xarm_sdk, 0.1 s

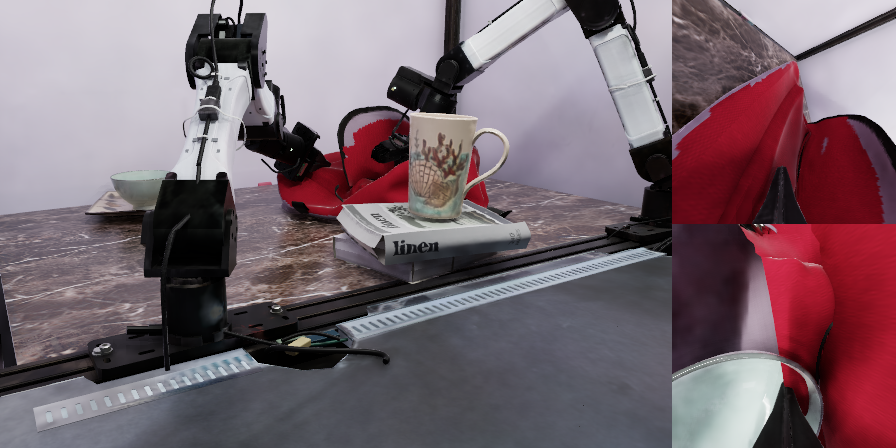R 386 -141 44, 28 31 -91, 93 16 34, 0. L 493 -32 86, 25 -90 -36, -26 -43 87, 0. Camera -552 563 269, 83 -49 -25, -51 -86 -1
right.set_servo_cartesian([386.3, -141.4, 44.2, 159.6, -13.8, 105.1])
right.set_gripper_position(0)
left.set_servo_cartesian([493.0, -31.6, 86.3, 112.8, -20.0, 7.6])
left.set_gripper_position(0)

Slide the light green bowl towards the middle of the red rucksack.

right.set_servo_cartesian([369.8, -149.2, 48.4, 161.9, -13.5, 104.6])
left.set_servo_cartesian([492.4, -32.2, 88.9, 112.4, -20.2, 7.4])
